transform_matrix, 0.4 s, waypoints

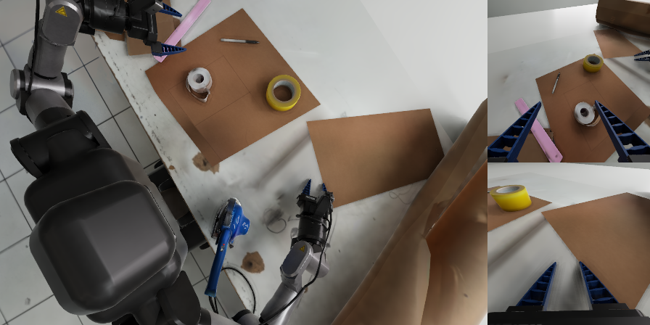R 506 -204 11, 62 55 -56, 67 -75 0, 46. L 345 412 222, 76 -32 -57, -38 -92 1, 101. Camera 285 -51 933, 4 6 -100, 86 -51 0
right matrix: 0.421 0.665 0.616 0.506 0.375 -0.746 0.549 -0.204 0.826 0.000 -0.564 0.011; gripper: 0.046
left matrix: 0.532 -0.381 0.756 0.345 -0.211 -0.924 -0.318 0.412 0.820 0.009 -0.572 0.222; gripper: 0.101

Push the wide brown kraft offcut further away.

right matrix: 0.427 0.647 0.632 0.526 0.361 -0.763 0.536 -0.201 0.829 -0.001 -0.559 0.011
